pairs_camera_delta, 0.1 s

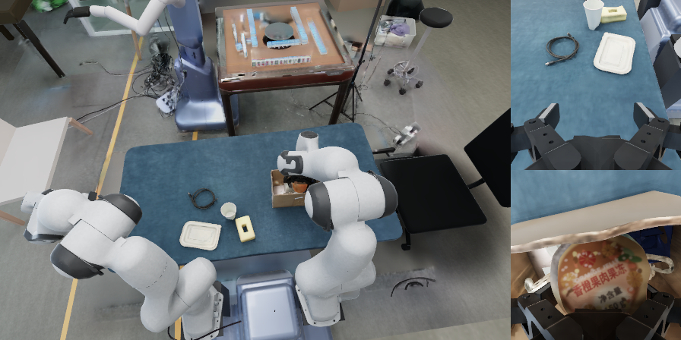R 213 89 1257, -1 71 71, 99 11 -10, 77. L -568 197 1103, 72 27 64, 13 85 -51, 85. Camera 1233, -3 -50 -86

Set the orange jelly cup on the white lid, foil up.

R: position x=+2 y=+4 z=-12 rotation rx=-1.4 ry=+0.4 rz=-0.2 grip=-1 | L: position x=+0 y=+0 z=+0 rotation rx=+0.1 ry=+0.0 rz=+0.0 grip=+1
